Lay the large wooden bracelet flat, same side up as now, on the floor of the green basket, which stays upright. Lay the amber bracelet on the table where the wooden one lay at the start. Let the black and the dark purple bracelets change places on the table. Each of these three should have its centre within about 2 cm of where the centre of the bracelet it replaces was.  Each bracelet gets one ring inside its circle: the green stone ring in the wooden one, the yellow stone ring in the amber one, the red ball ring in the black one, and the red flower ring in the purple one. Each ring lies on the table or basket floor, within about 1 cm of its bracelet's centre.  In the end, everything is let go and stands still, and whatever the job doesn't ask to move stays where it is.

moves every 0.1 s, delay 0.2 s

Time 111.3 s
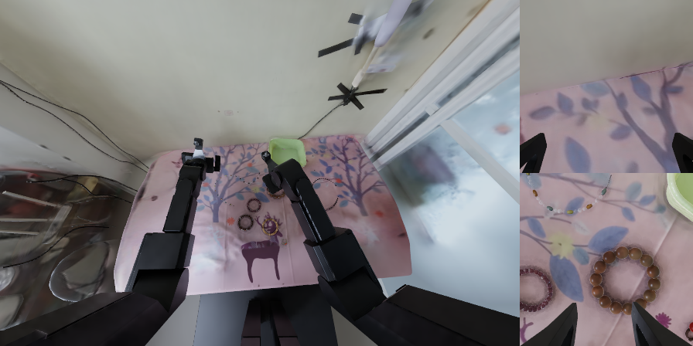C560 R514629309487596524585499552041e562605233 L441628345493554584599515498099e434603228

R499524498e509498503 L501502500
R500518497e511498504
R502511498
R501503501
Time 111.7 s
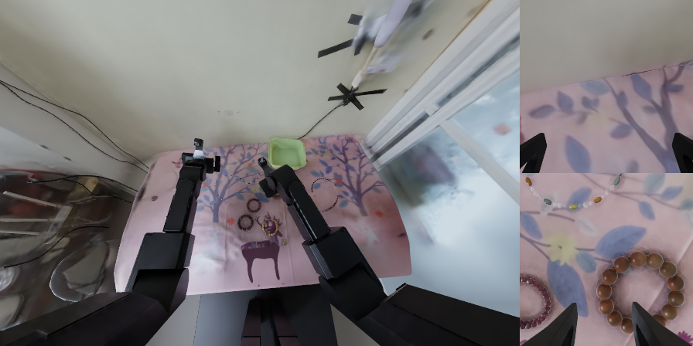C560 R512638308487597521585500553041e563605234 L441629345493555584599515498099e434603228

R499499502
R499499502
R499499502
R499499502
R500499502
hold
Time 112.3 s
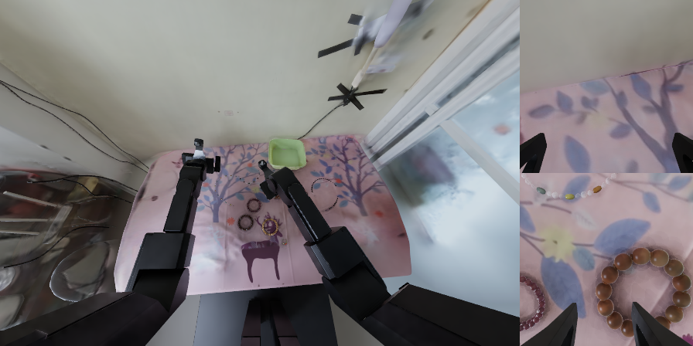C560 R512640308488597521584499554041e565605234 L441629345493555584599515498099e434603228

hold
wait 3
R500503500
R500508499
R501515498
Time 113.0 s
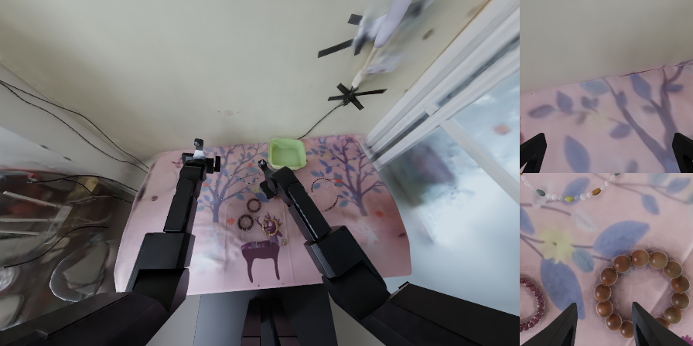C560 R512640308488597521584499554041e565605235 L441629345493555584599515498099e434603228

R502520496
R502519495e507499500
R502516494e508498501
R502509496
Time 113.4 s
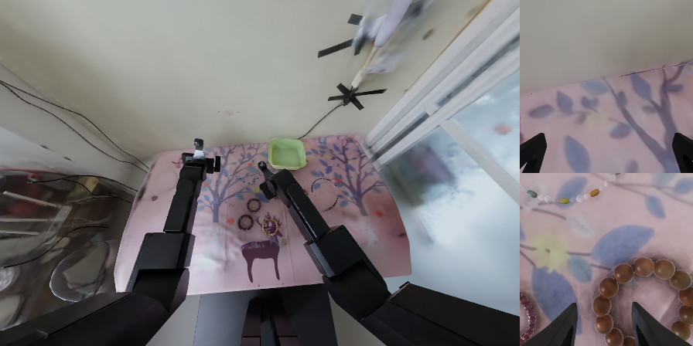C560 R512645309487597522585499553041e565605235 L441629345493555584599515498099e434603228

hold
R499498501
hold
hold
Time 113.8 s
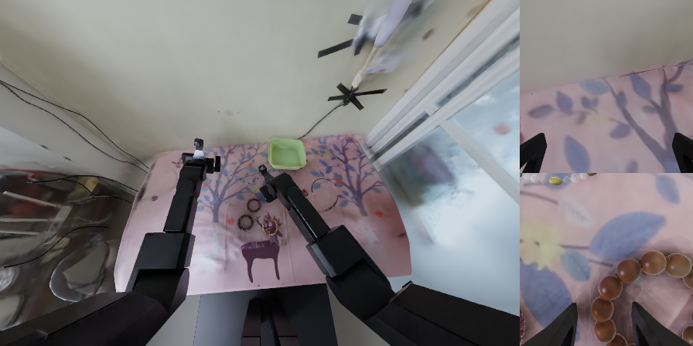C560 R513648307488597521584499554041e567605235 L441629345493555584599515498099e434603228

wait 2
R499499499500500501460
R499499499500500501460
R500499500501500500474
R500499500500500500487
R500500499500500500487
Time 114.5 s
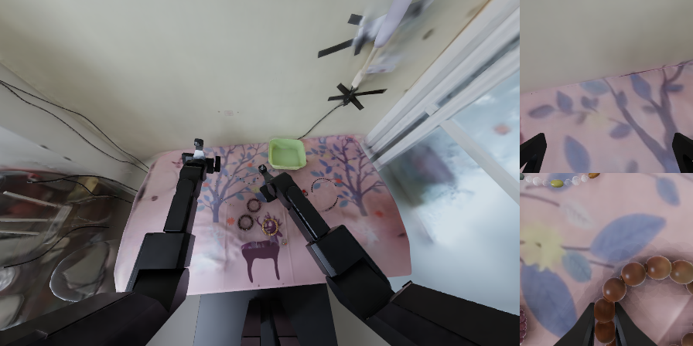C560 R513648308487597521584500554015e567605235 L441629345493555584599515498099e434603228

R500500500500500500487
R500491499
R500483499
R500467504502501501490
R500454507
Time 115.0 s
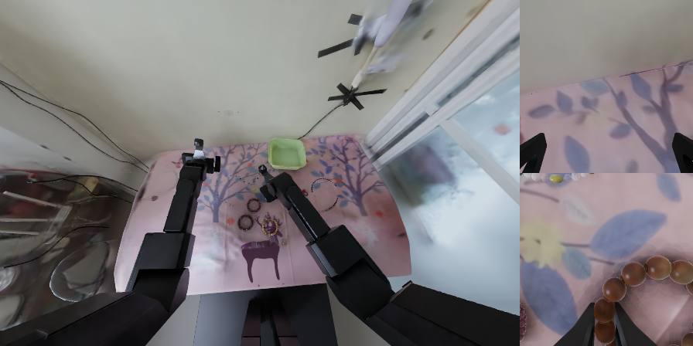C560 R513647307488597519584500554014e567604235 L441629345493555584599515498099e434603228

R502451524503504501490
R506452541504508502490e532477565
R510466559503512502490e530472573
R527483569505508493490
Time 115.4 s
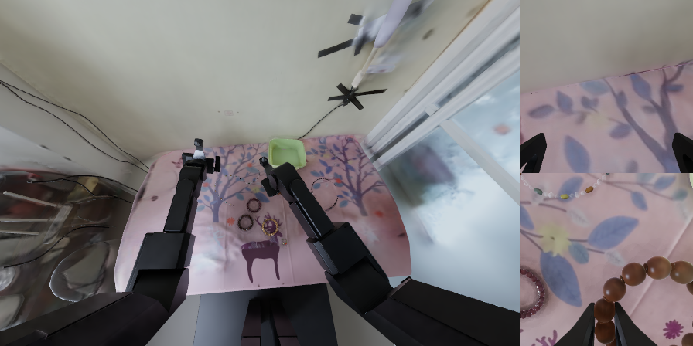C560 R513633310487598518588503548014e568603240 L441629345493555584599515498099e434603228

R521499567499516499490
R518507564497516500490
R517505562498514500490
R517503557499513499490
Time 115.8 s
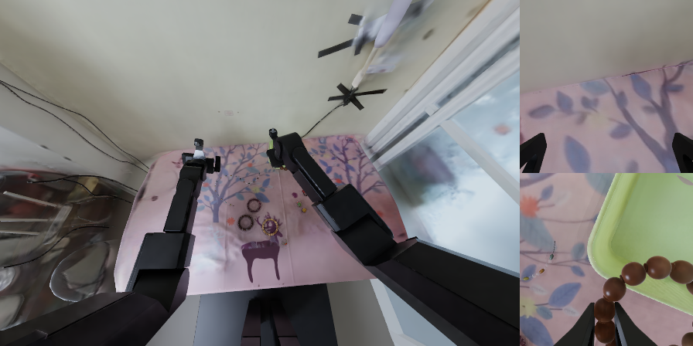C560 R520626336492597525594499534014e573594263 L441629345493555584599515498099e434603228

R510510534498509500490e494480528
R505515518497505500490e497486518
R505515507498502498490
R503514501
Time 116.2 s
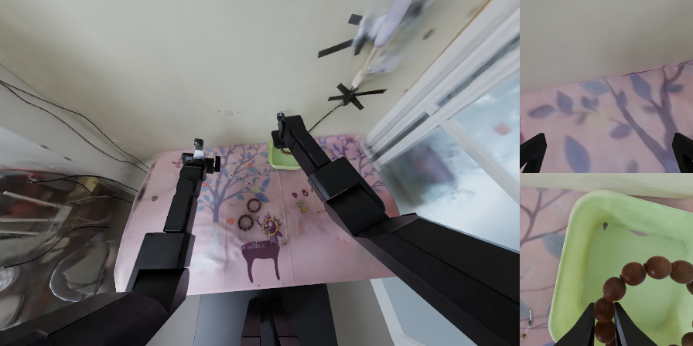C560 R525627356495596526598500518014e569586276 L441629345493555584599515498099e434603228

R499508500
R498505499
R496503499
R496502499e501496503
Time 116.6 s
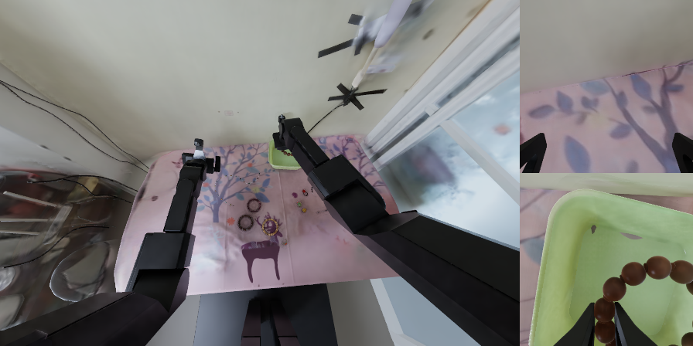C560 R527631357497597525599499516014e569585277 L441629345493555584599515498099e434603228

R496501499e502496503
hold
R503498503
R503499503
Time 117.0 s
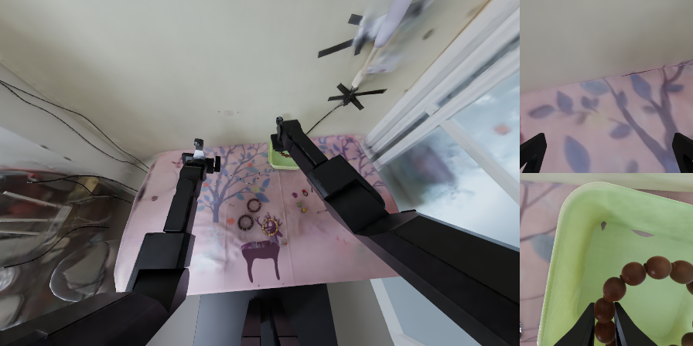C560 R525632356495597524598500518014e568585278 L441629345493555584599515498099e434603228

R503499502
R503499501
hold
hold
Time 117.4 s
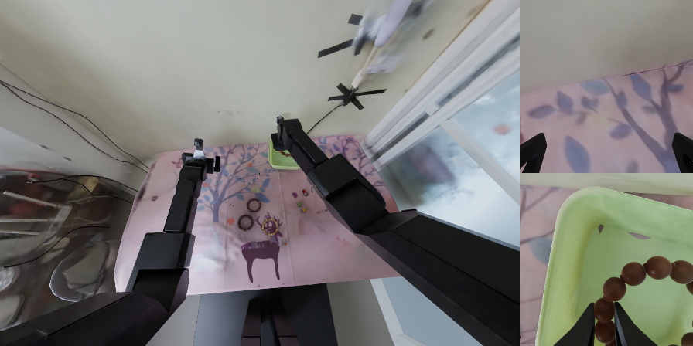C560 R526632356496597525599500517014e569585278 L441629345493555584599515498099e434603228

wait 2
R500504499
R501509500
R502519498
R502527497
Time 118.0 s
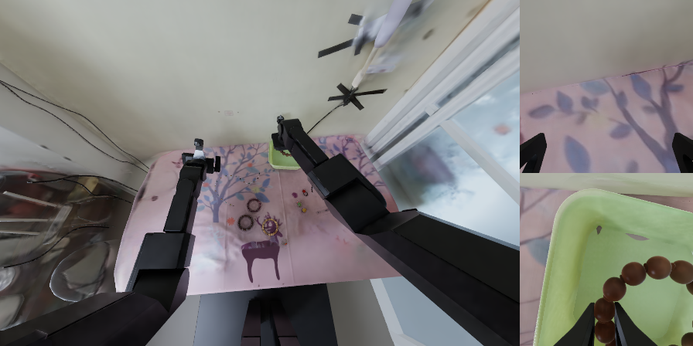C560 R526632357496597525599500517014e569584278 L441629345493555584599515498099e434603228

R500532495
R498534493
R495528492497500500490
R494520493
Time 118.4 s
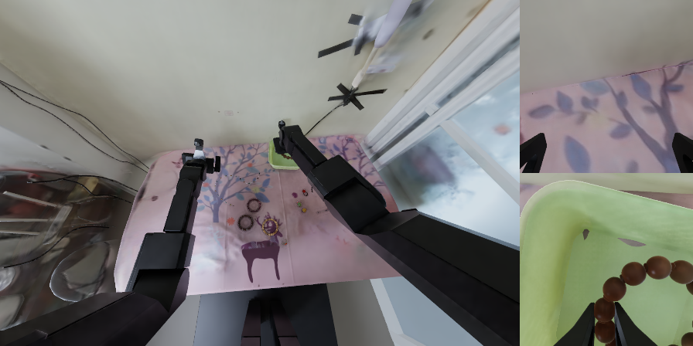C560 R529640358497596527599498517014e569584278 L441629345493555584599515498099e434603228

R495511495
R495505496
R494501498
R494500498
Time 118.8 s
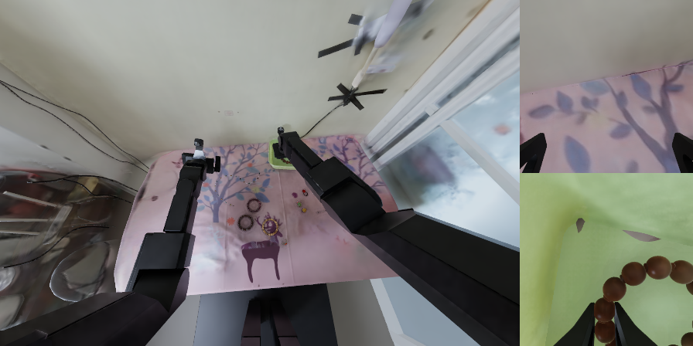C560 R529647357498597525599498516014e567585278 L441629345493555584599515498099e434603228

R494500498
R495500498
R497501498
R498501498
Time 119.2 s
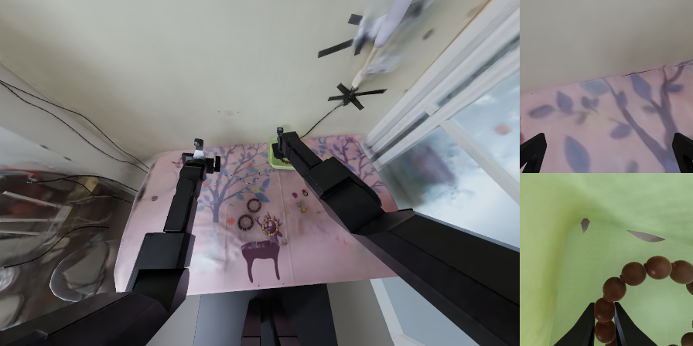C560 R528647357497597525599498517014e566585278 L441629345493555584599515498099e434603228

hold
hold
hold
hold
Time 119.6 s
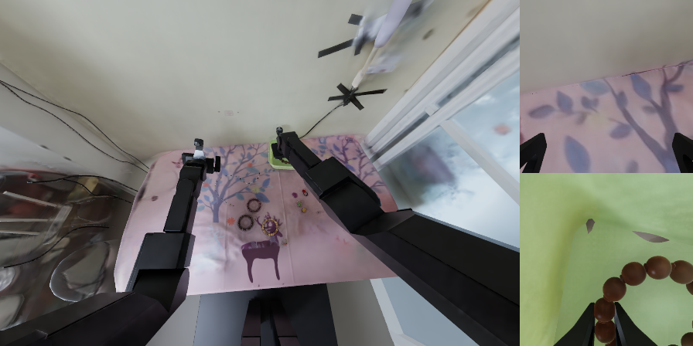C560 R527647357497597525599499517014e566585278 L441629345493555584599515498099e434603228

R500499500500500500514
R500499501500499500514
R500499500500499500512
hold
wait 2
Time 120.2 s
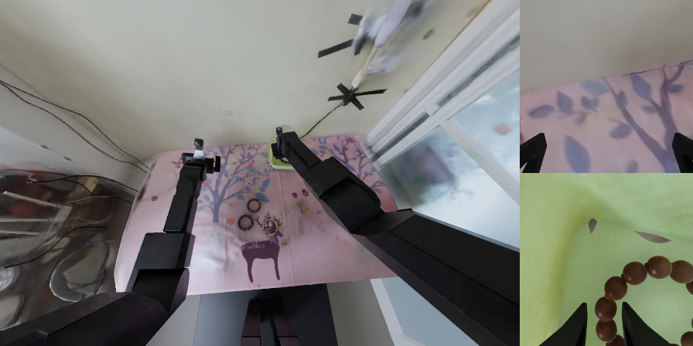C560 R527647357497597525598499518026e566585278 L441629345493555584599515498099e434603228

hold
R503492501
R504484501
R503468501
R504458501
R500460489504495501500
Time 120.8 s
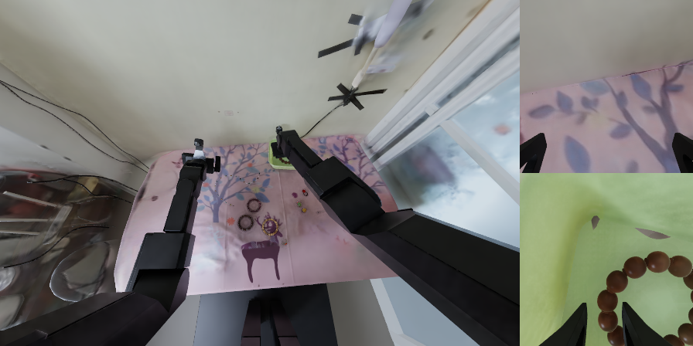C560 R527644356497597522598499518026e567585278 L441629345493555584599515498099e434603228

R496468476503491501500
R494485455502487500508
R492495444503483499508
R490499430502480500500e534514461
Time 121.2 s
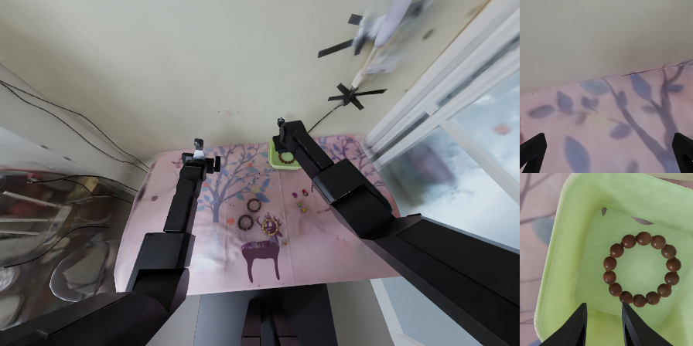C560 R526630350493597523597501524028e574587274 L441629345493555584599515498099e434603228

R490498424502478500500e537510461
R489495421502476500500
R485495418502476501500
R485496419502477501500
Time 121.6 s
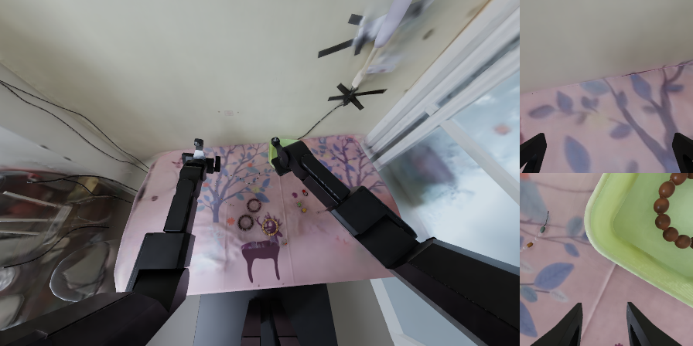C560 R523631323488597521587500550033e585592259 L441629345493555584599515498099e434603228

R489496424501479501500e526497474
R491497436501482501500e523494483
R493499446502484500500
R493510459500489500500
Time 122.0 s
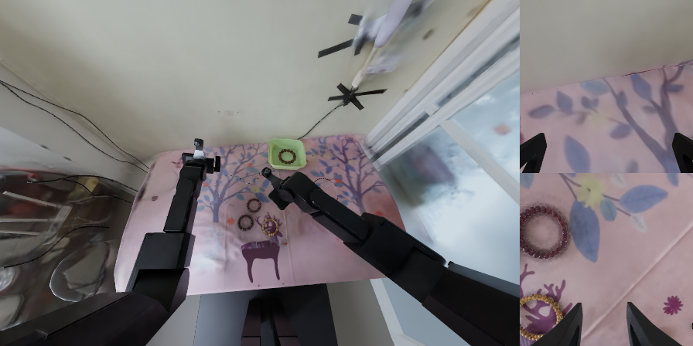C560 R518631293482597518568500573033e594594247 L441629345493555584599515498099e434603228

R495520469499492501500
R502528486500497499500
R507535494499500497500e504498499
R507532496498500497500e503497502
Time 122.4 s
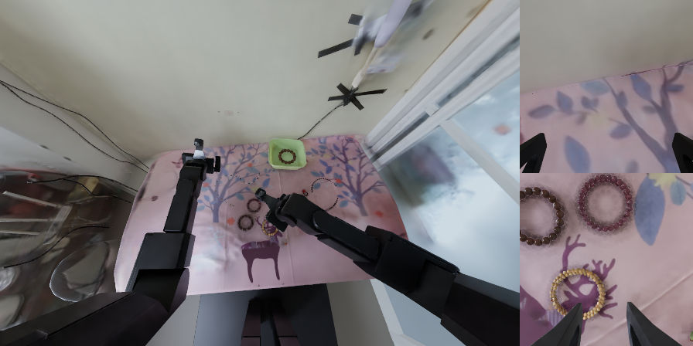C560 R513634280476596516557500582033e598594242 L441629345493555584599515498099e434603228

R508524497499499496500
R506512500
R504506500
R503502500
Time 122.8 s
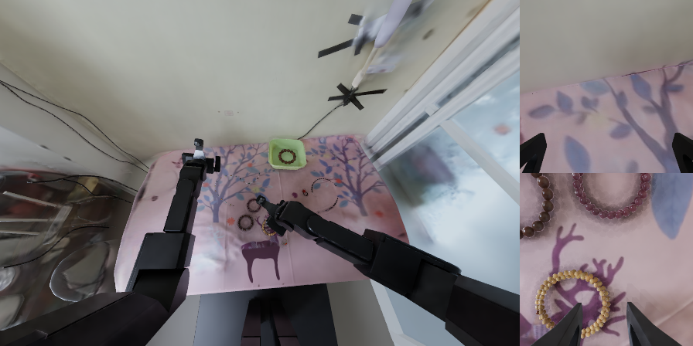C560 R514644278478596515557500582033e598594241 L441629345493555584599515498099e434603228

R503502500
R503502500
R503502500
R503502500
R502501500
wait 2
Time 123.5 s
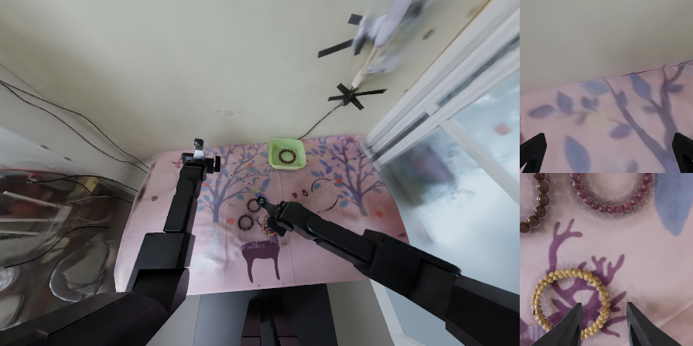C560 R515645278478596515556500583033e598594241 L441629345493555584599515498099e434603228

hold
R501501500
R501503500
R500506499
R500508499
R500507499
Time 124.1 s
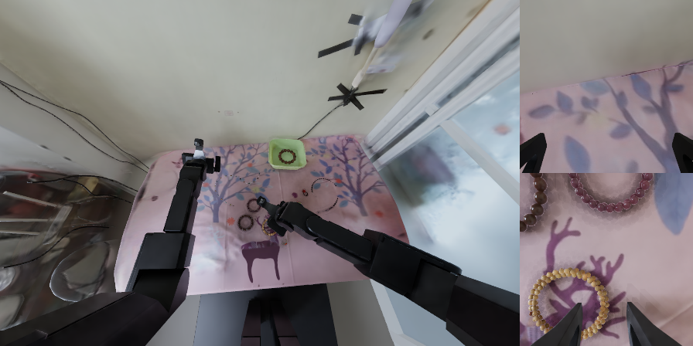C560 R515645278478596515556500583033e598594241 L441629345493555584599515498099e434603228

R499505499
R498502499
R498500499
R498499499
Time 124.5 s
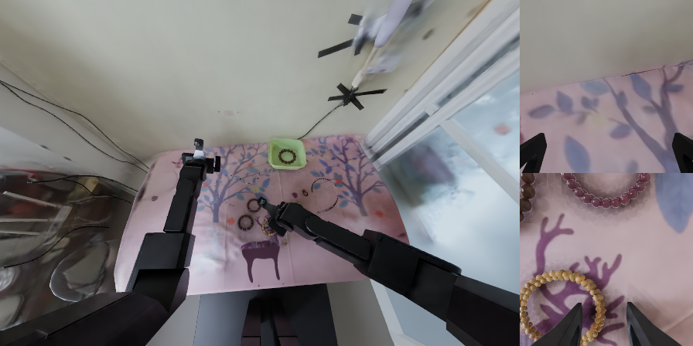C560 R516648279479597515557499582033e598594241 L441629345493555584599515498099e434603228

R497499500
R497499499
R497499499
R498499499
R498499499
hold
R498499499
R498499499
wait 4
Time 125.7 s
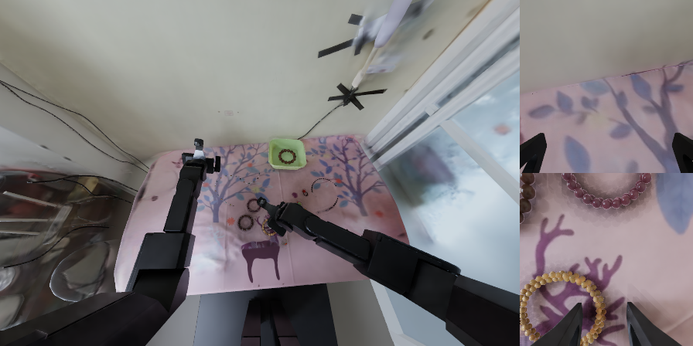C560 R516648279479597516556499583033e598594241 L441629345493555584599515498099e434603228

R500499499500500500466
R500499500500500500466
R500499499500499501481
R500499499500500501493
R501500499500500500493
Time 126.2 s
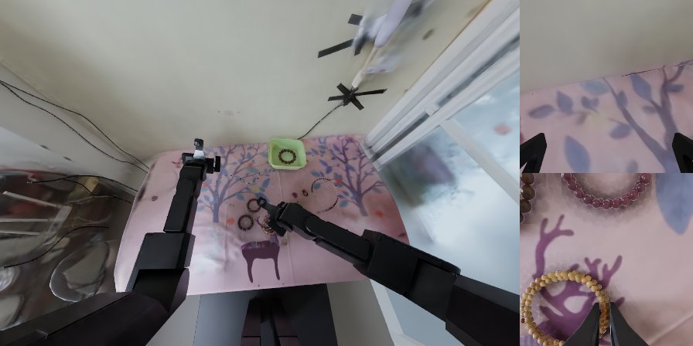C560 R516648279479597516556499583008e598594241 L441629345493555584599515498099e434603228

R501500499499500500493
R501495500
R501490501
R501482503
R500474507501501501493
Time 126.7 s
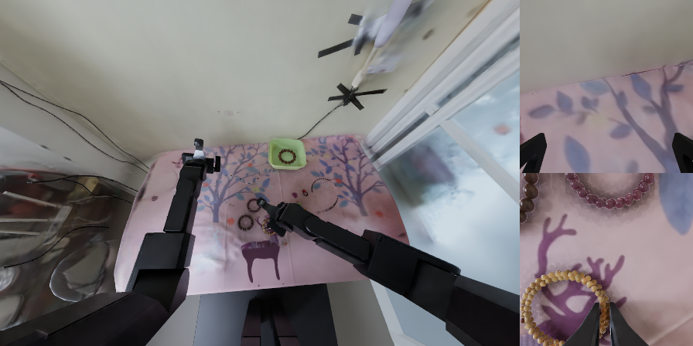C560 R516648278479597515556499583008e598594241 L441629345493555584599515498099e434603228

R505475523502505501493
R509479538502509501493
R515485560503514500493
R517491570503516501493
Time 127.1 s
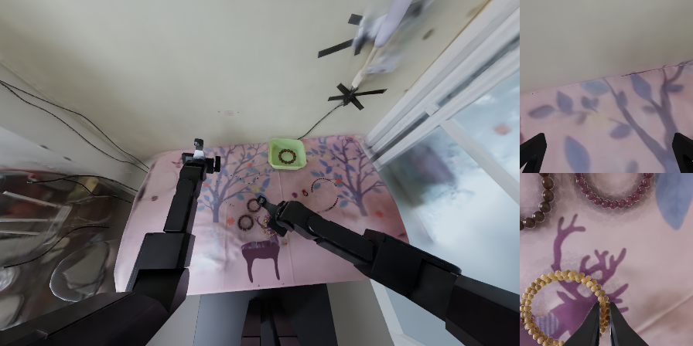C560 R516642279480597513559501581008e598593242 L441629345493555584599515498099e434603228

R519497570502517500493e495490532
R519499567501517499493e493490532
R515503556502513499493
R510508544501511500493
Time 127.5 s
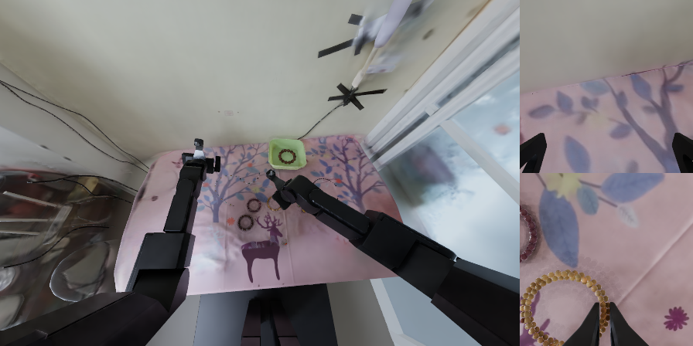C560 R523640301483597518574501567008e597591250 L441629345493555584599515498099e434603228

R506515522499506499493
R504517514
R501513509
R501510507
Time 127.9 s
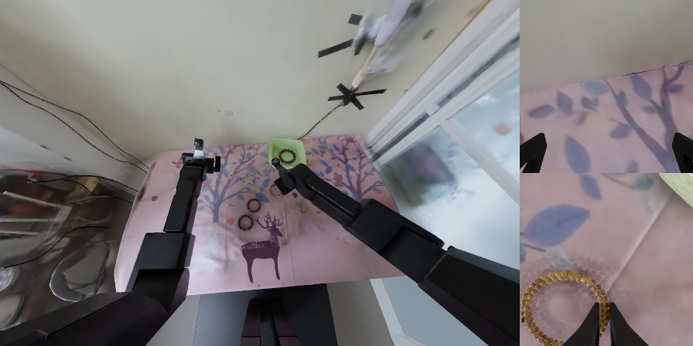C560 R526645314486597521581500558008e594590256 L441629345493555584599515498099e434603228

R499504506
R500500505
R501500505
R501499505
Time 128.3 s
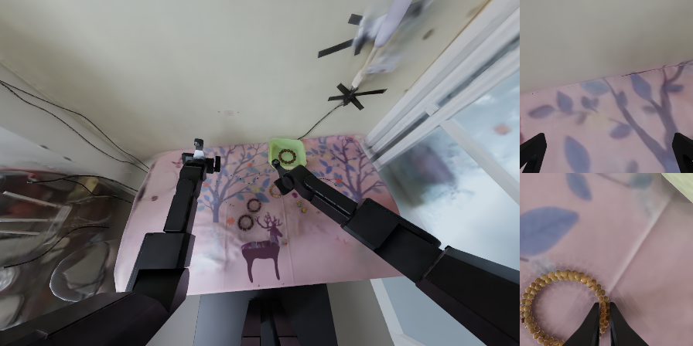C560 R526648315486597521582499557008e593591256 L441629345493555584599515498099e434603228

R501499505
R501499505
R501500504
R502500503
R502500502
R502500501
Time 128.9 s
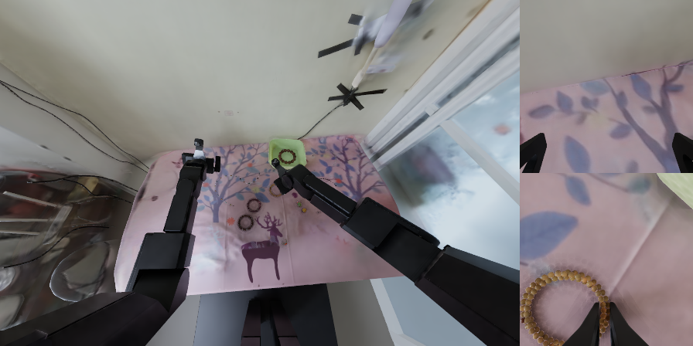C560 R526648316486597522582499557008e593591257 L441629345493555584599515498099e434603228

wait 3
R501500500500500500514
R501500500500500500514
R501500500500500500512
R498499499
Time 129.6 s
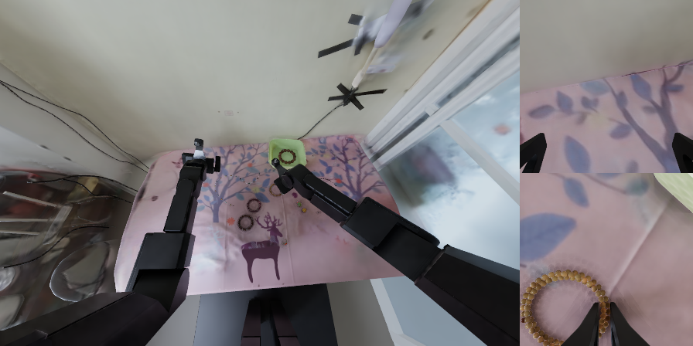C560 R526648316486597522582499557009e593591257 L441629345493555584599515498099e434603228

R498498499
R498499498
R498498499
R499493499
R501487500
R503476499
R505467500502501501500
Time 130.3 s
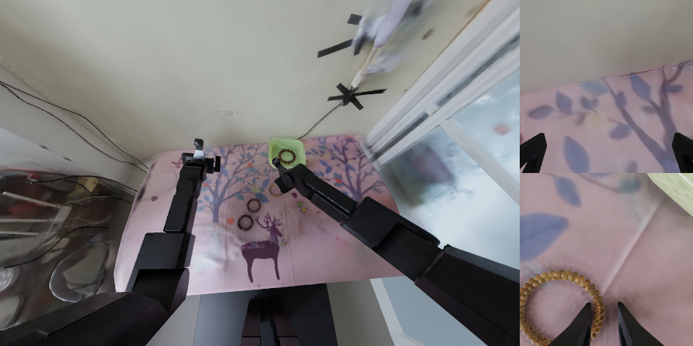C560 R527648316486597521582499557020e593590257 L441629345493555584599515498099e434603228

R511467490503506502500
R517473478503510502500
R527485461502514501522
R532495449500517501522e527500454
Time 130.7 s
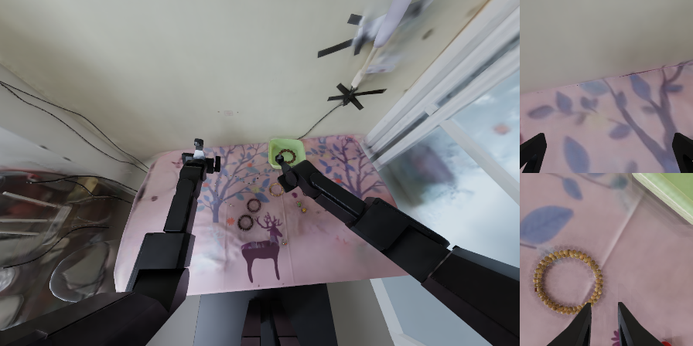C560 R530639313487597522585499552020e597589254 L441629345493555584599515498099e434603228

R530497450500516501513e526497456
R529495457502513500500
R517501468501509501500
R511506477500506501500
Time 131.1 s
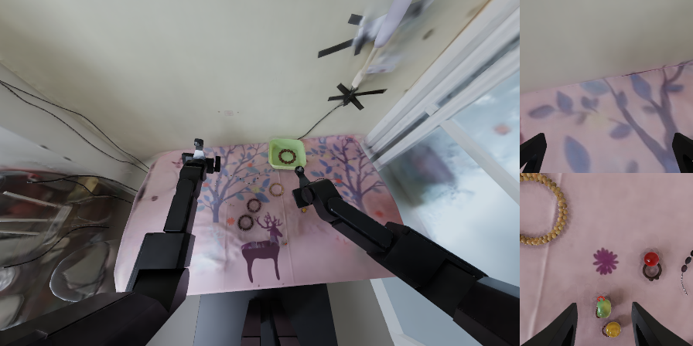C560 R543638296494597524595499530041e606590239 L441629345493555584599515498099e434603228

R508508494502504501500
R505510499
R504509498
R504508498
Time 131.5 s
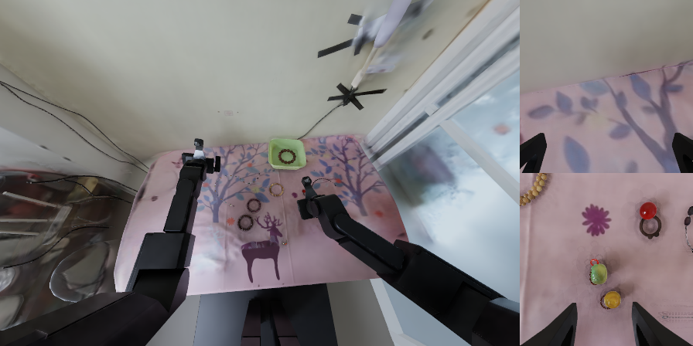C560 R546641289493596527597500524042e608590230 L441629345493555584599515498099e434603228

R503504498e502498502
R503502498e502498502
R503499501
R503499501
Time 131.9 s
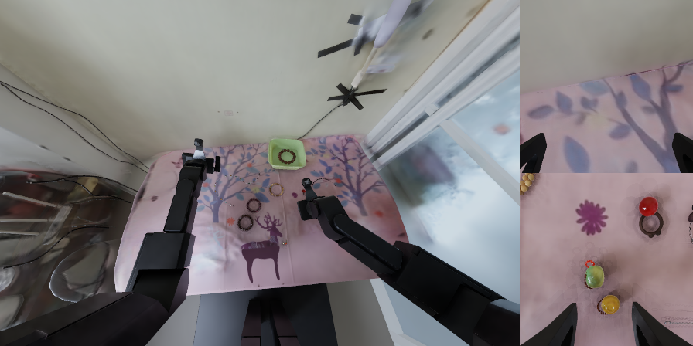C560 R546644289493596526597500523042e608590229 L441629345493555584599515498099e434603228

R503499501
R503499500
R503499501
R502498501
R501499501
hold
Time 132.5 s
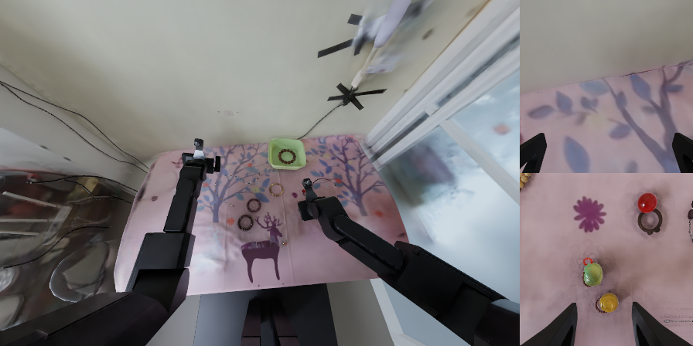C560 R547644289494596526597500523042e609590229 L441629345493555584599515498099e434603228

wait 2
R501501500500498500500
R502503500500496500500
R503508500499495499500
R503510500499495499500
R501509501500497500500
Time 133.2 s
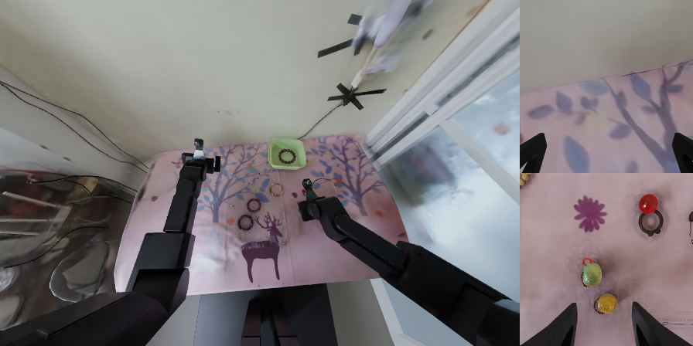C560 R547645289493596526597500526042e610589229 L441629345493555584599515498099e434603228

R502506503
R501503502
hold
hold
